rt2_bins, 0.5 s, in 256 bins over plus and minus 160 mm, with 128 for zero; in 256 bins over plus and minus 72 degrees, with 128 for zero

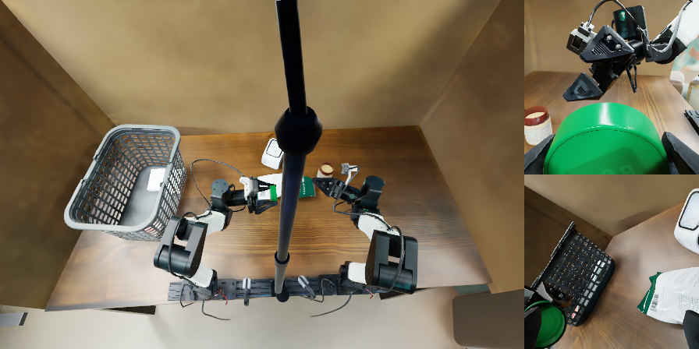R 331 -170 210, 57 82 -8, 45 -38 -81, 102. L 273 2 228, 4 -100 3, -100 -4 1, 66. Camera -124 41 993, 53 0 -85, -3 -100 -2

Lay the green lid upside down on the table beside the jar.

0 89 188 139 158 165 157 0 128 128 128 128 128 128 192
